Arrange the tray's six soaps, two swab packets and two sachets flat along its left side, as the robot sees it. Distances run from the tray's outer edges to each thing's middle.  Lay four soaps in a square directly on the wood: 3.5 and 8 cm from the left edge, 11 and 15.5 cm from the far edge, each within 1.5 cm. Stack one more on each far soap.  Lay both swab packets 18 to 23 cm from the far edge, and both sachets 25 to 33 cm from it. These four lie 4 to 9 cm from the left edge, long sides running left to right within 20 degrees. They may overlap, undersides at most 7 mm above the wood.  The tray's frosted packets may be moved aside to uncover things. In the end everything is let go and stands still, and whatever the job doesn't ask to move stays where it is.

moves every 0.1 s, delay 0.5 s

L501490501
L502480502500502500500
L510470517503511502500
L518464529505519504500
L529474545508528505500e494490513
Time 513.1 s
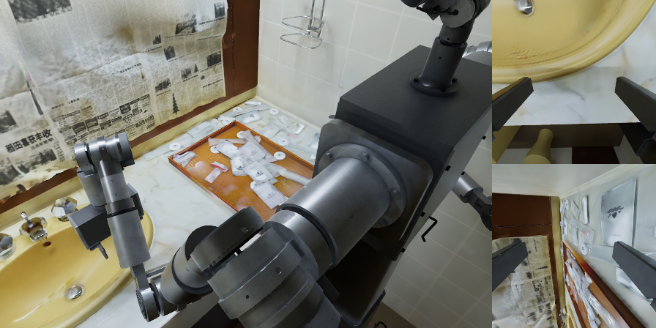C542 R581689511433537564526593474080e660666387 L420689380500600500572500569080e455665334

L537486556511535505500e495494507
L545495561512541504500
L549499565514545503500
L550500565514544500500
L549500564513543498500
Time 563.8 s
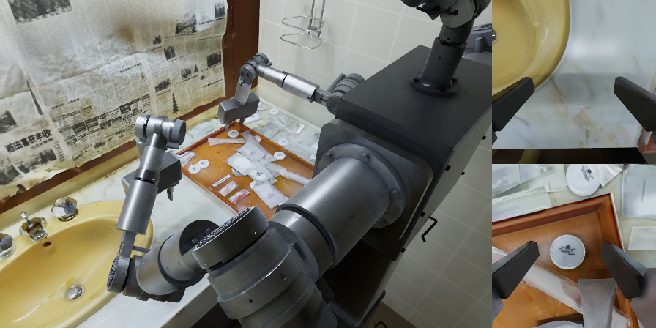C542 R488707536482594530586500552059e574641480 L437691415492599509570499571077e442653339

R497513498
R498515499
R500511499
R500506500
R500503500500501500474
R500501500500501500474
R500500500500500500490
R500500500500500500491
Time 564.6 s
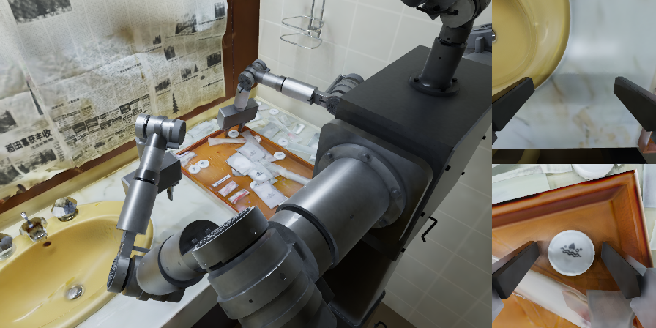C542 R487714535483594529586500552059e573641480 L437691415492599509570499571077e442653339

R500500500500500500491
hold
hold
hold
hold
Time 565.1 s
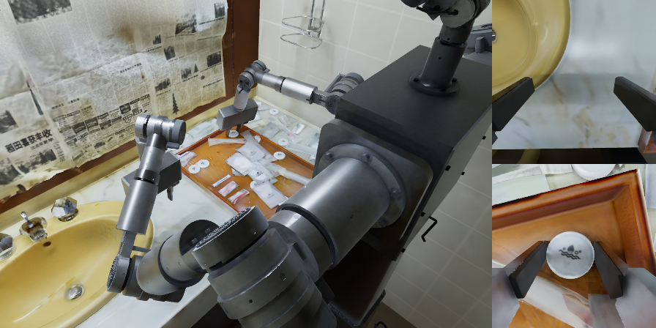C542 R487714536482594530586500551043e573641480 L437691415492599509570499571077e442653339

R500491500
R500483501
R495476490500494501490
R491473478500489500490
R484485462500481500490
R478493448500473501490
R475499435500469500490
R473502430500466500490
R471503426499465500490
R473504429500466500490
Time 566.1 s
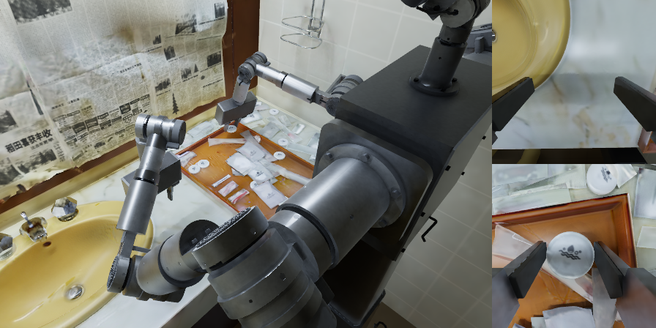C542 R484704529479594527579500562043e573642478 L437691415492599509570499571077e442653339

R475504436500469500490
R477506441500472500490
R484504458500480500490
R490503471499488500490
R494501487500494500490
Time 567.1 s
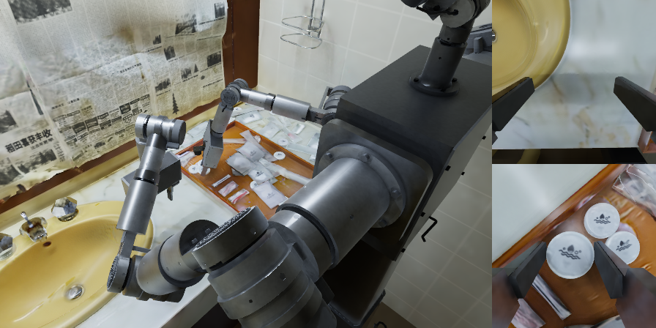C542 R462707472466594496490501599043e566643461 L437691415492599509570499571077e442653339

R504511508
R504515507
R503517504
R499511500
R496504498
R496501498
R497500498
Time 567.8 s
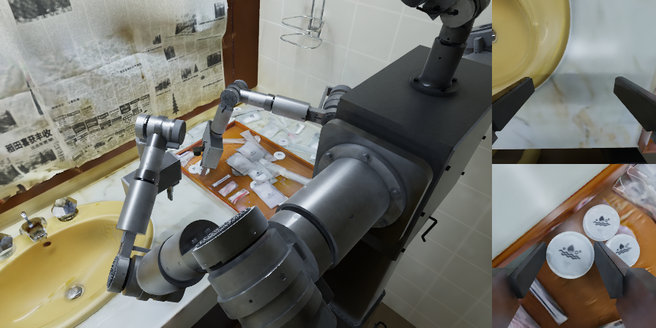C542 R462709473466594496489500599043e566642461 L437691415492599509570499571077e442653339

R498500498499500500514
hold
R500500500500500500496
R500500500500500500491
hold
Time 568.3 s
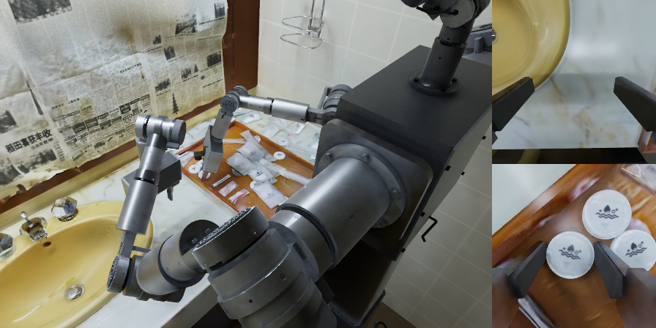C542 R462714473466594496489500599043e566642461 L437691415492599509570499571077e442653339

hold
hold
hold
hold
hold
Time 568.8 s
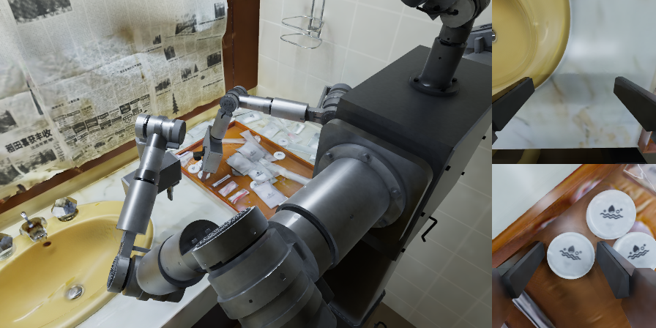C542 R461714473467594495489501599049e566641461 L437691415492599509570499571077e442653339

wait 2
R500493501
R501485502
R509479498501505500500
R517476493501510499500
R532486485500516497527
R545495481500522496527
R556501476499528496509
R562503473498531496500e531536483
R565504471498531495500e531532486
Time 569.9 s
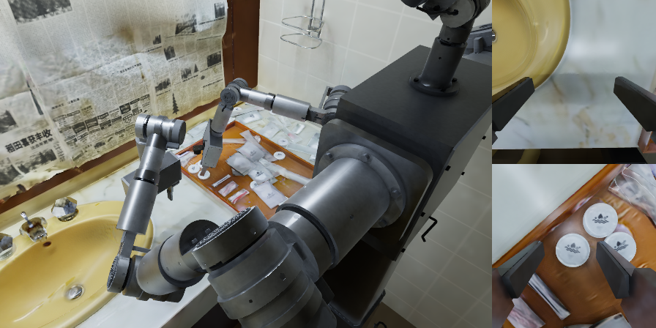C542 R463706472466594498494500600048e567644460 L437691415492599509570499571077e442653339

R566504476499531495500
R560505475497530496500
R556508474496527497500
R543509479497521498500e522516493
R533510484498515498500e518512503
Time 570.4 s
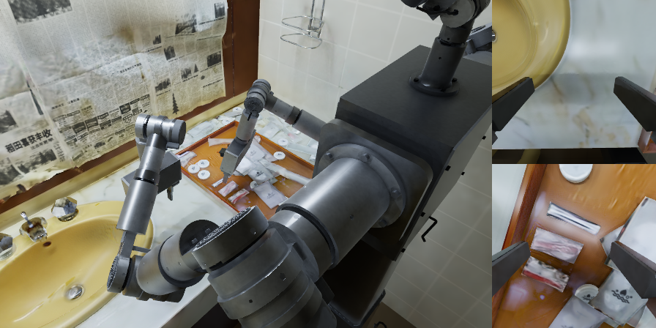C542 R490703461477597511543501590075e580661450 L437691415492599509570499571077e442653339

R518508497500507498500
R506506499
R502503500
Re501500507
Re500500507
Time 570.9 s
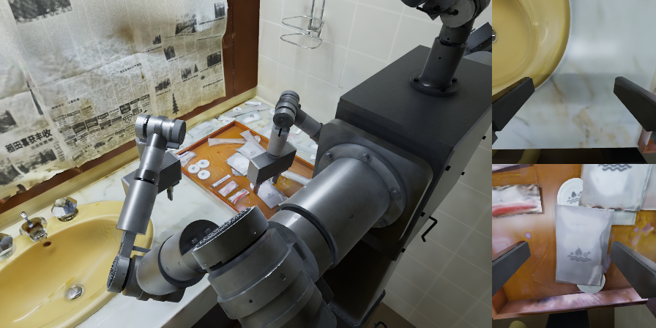C542 R518705449489598514581500559075e593672440 L437691415492599509570499571077e442653339

hold
hold
hold
hold
hold
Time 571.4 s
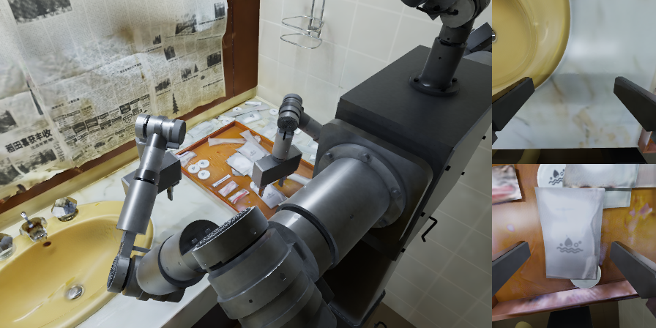C542 R521707448491599514583500556075e595673441 L437691415492599509570499571077e442653339

R499505500
R498510501500498501500
R499514501
R501517501e507504512
R501513500e504502515
R502508503
R500503501500500499472
R500501500500500500472
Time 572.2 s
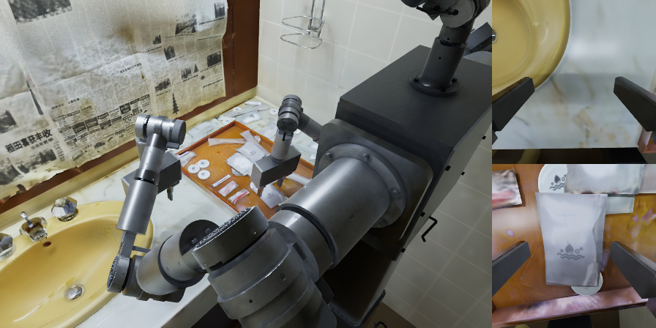C542 R520710449490598514582500557075e596674443 L437691415492599509570499571077e442653339

R500499500500500500489
R500499500500500500492
R500500500500500500492
R500500500500500500492
hold
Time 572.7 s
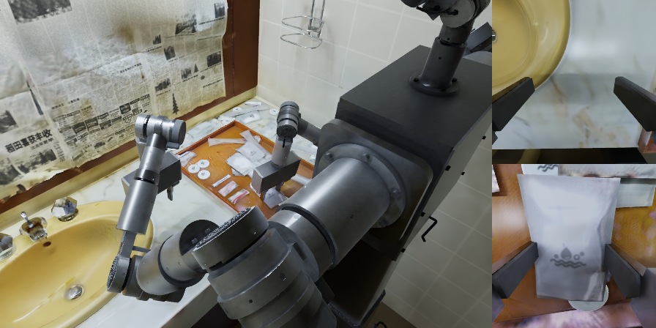C542 R521714449491599514582500557057e598675446 L437691415492599509570499571077e442653339

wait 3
R500492500
R499483500
R490479487500495500490
R483478475500491501490e478487503
R477492466500488501490e480488500
R475507466501487500490
R484513475500492500490
R493515486500496500490
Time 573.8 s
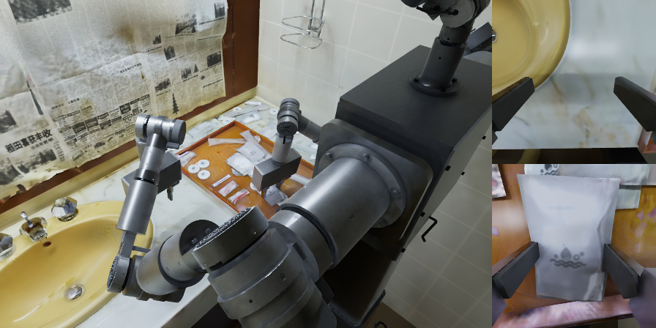C542 R520709448491599514581499559056e595673446 L437691415492599509570499571077e442653339

R498513495e500500508
R501509498e500500512
R500504503501500500514
R500501502500500500513
hold
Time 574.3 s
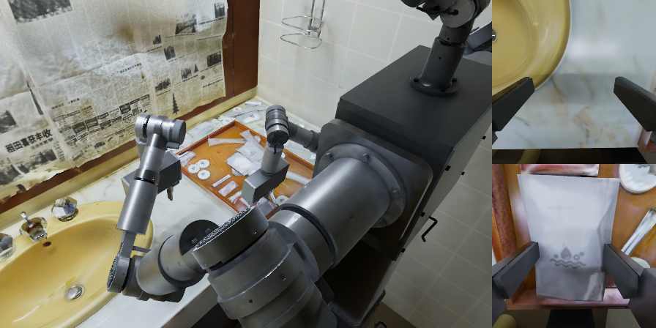C542 R511710434488599512571500571056e589669444 L437691415492599509570499571077e442653339

hold
hold
hold
hold
hold
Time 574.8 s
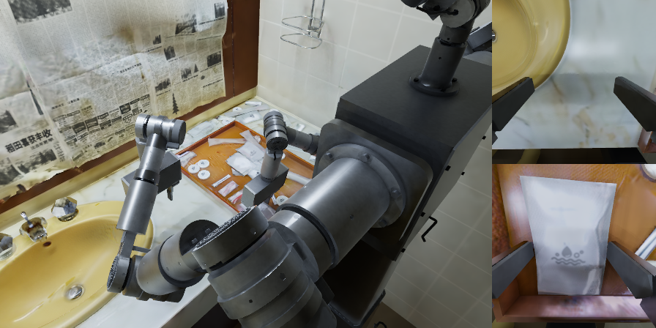C542 R511714433488599512570500572069e589670446 L437691415492599509570499571077e442653339

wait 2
R500493500
R500485500
R499477505500491500500
R498474511500482500500e490489529
R497483521500472500487e496489544
R497493531501462500487
R498498537501457500495
R499500538501454499500
R499502539502456499500
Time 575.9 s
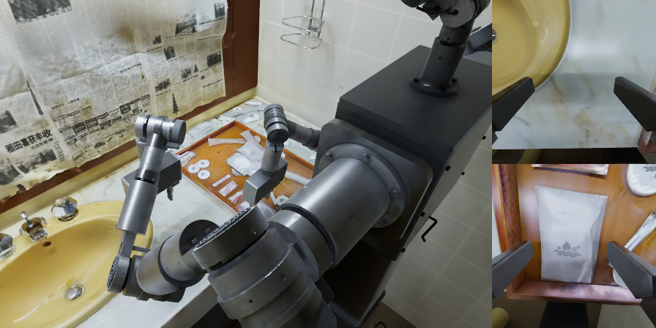C542 R511707434488599509562501578069e588668450 L437691415492599509570499571077e442653339

R499504537501458499500
R499507529501467499500
R499508524501475499500e503494513
R500507514501486500500e502501501
R500505504500497500500
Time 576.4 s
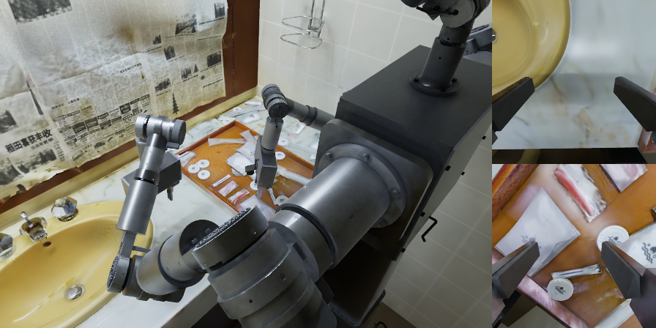C542 R510704447485599497487501599058e589662473 L437691415492599509570499571077e442653339

R500503500
hold
hold
hold
R500505502
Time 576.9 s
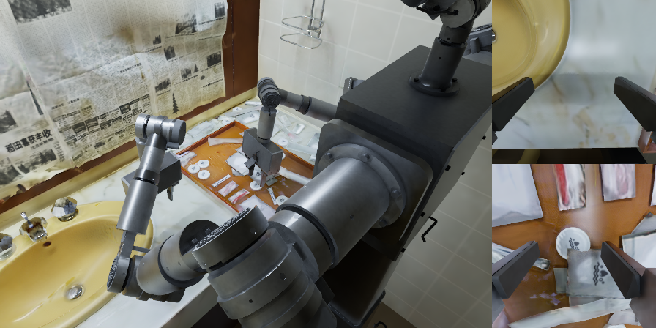C542 R510707459489599492443500582058e590658484 L437691415492599509570499571077e442653339

R500510503
R500514502
R500516502
R501512501e504508491
R501508500e503507491
R501504498499501500476
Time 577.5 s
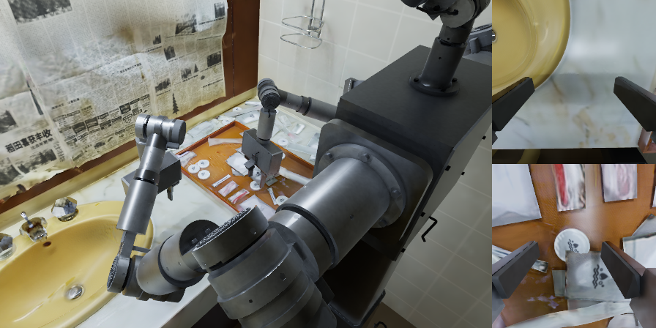C542 R509709459488599492442500582058e591659483 L437691415492599509570499571077e442653339

R501501499500500500476
R500500500500500500490
R500501500500500500490
R500500500500500500491
hold
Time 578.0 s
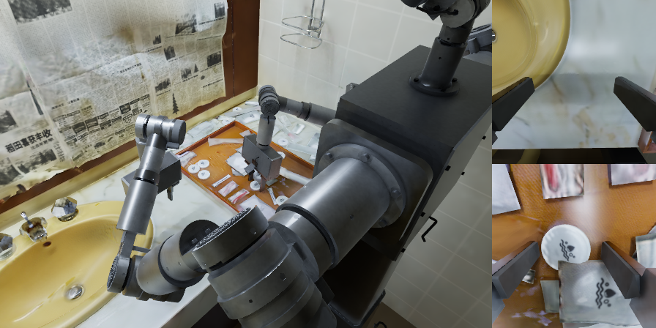C542 R509715461489599492442500582051e593661481 L437691415492599509570499571077e442653339

hold
hold
hold
R498500498
R496499496
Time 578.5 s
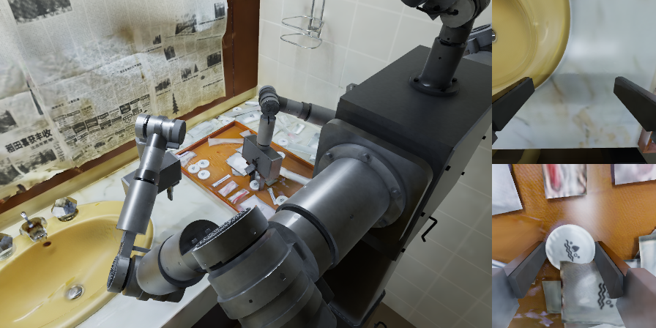C542 R510715460489599492442500582043e593661481 L437691415492599509570499571077e442653339

R493497493
R492496491
R494488494
R497481498
R485477508500506501490e486491495
R473476516499512501490e479486493
R456485524498519502490
R443496533498524503490
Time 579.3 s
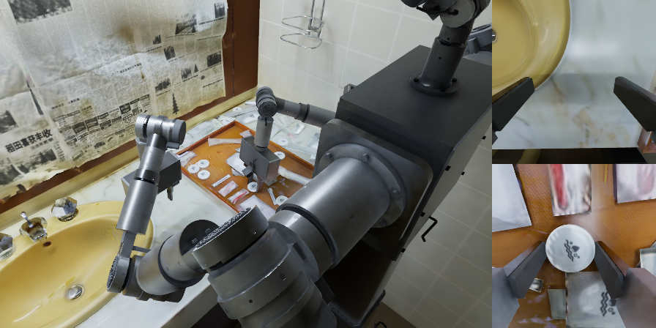C542 R507713457489599492442501582043e589660479 L437691415492599509570499571077e442653339

R442502534499525503490
R443503533499524503490
R456503523499518502490
R469501515500513501490e474468484
R485499508500506500490
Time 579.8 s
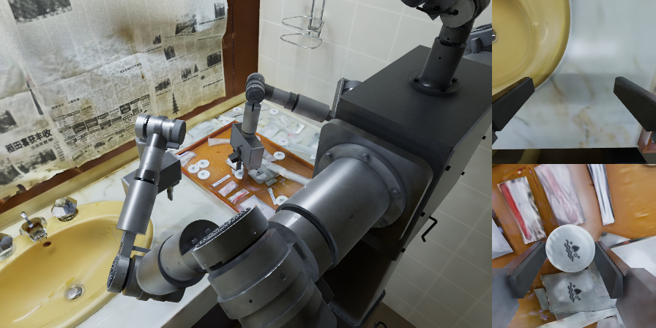C542 R490706468485599494467501594043e579651476 L437691415492599509570499571077e442653339

R496497497
hold
hold
hold
R504506503
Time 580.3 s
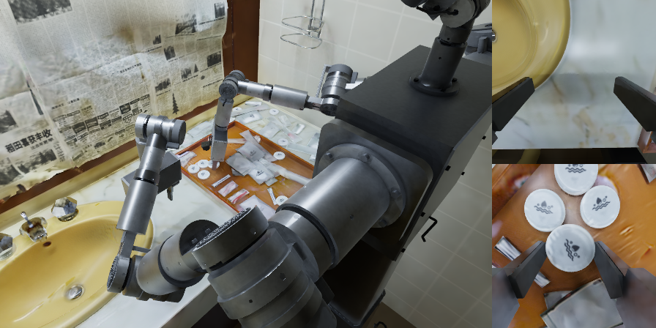C542 R471708481480598499496500600043e566637471 L437691415492599509570499571077e442653339

R507511505
R506515504
R504517503
R498510499
R494504495
R494501493
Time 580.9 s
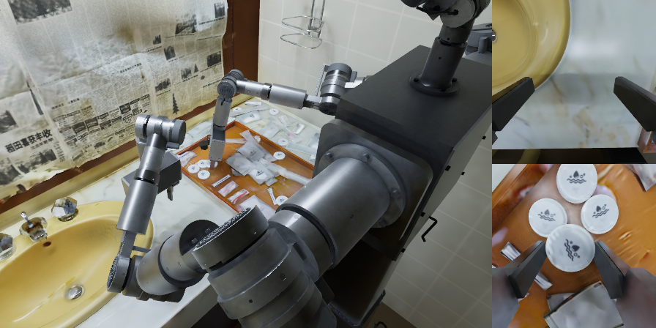C542 R470708480479598499496501600043e565636470 L437691415492599509570499571077e442653339

R494500494
R497500497501500500514
R499499498
R500500500500500500496
R500501500500500500490
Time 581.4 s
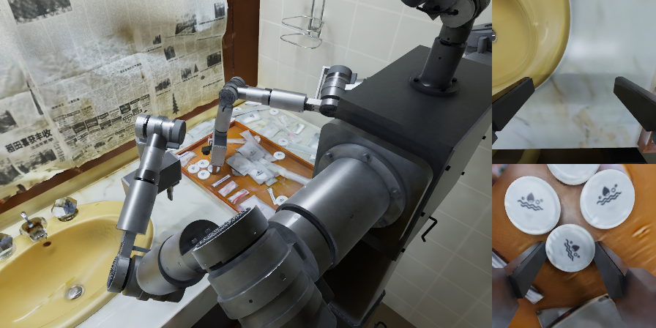C542 R471714481480598498497501600043e565637470 L437691415492599509570499571077e442653339

hold
hold
hold
hold
hold
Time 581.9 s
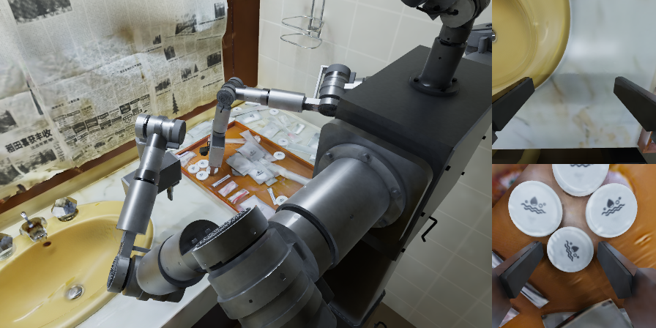C542 R469714480480598499496500600050e564635468 L437691415492599509570499571077e442653339

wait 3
R501491502
R501482503
R506477504500507501500
R511474504500514502500
R522485508500523504510
R531496512501532504510
R541504514502539504500e533544494
R544503514503544505500e532541487
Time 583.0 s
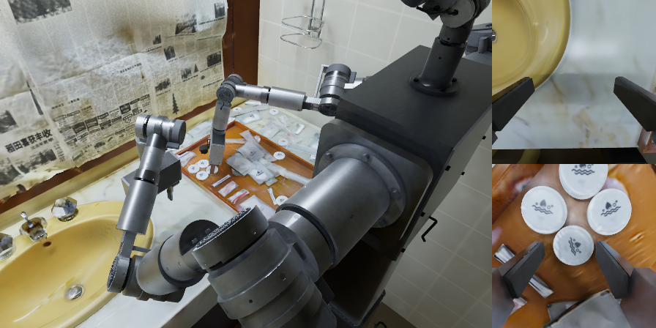C542 R470709479480598500498500600048e565637469 L437691415492599509570499571077e442653339

R550504513503549505500
R552503515504551505500
R553503515505552504500
R553502514505552502500
R550501513505550500500
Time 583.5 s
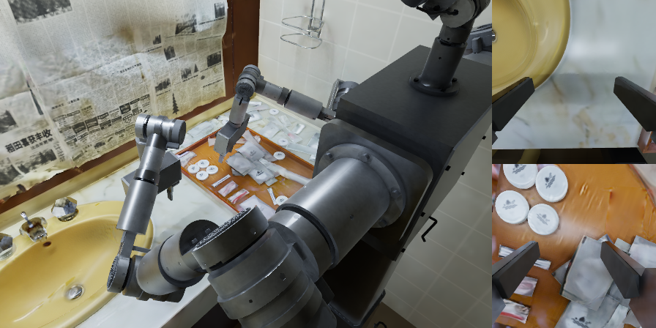C542 R484702485477596516554499584057e577652471 L437691415492599509570499571077e442653339

R547501512505548499500
R541503510505542498500e496496501
R537504509504537498500e496495506
R529506510503529498500
R521509507501522498500
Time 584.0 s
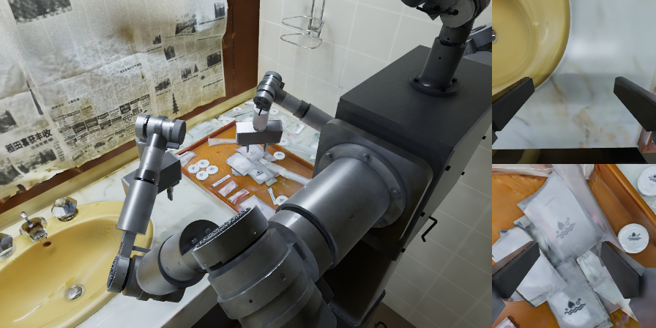C542 R515702496504592540600500490057e585663463 L437691415492599509570499571077e442653339

R511508503501512499500
R504506502500504500500
R502503501
hold
hold
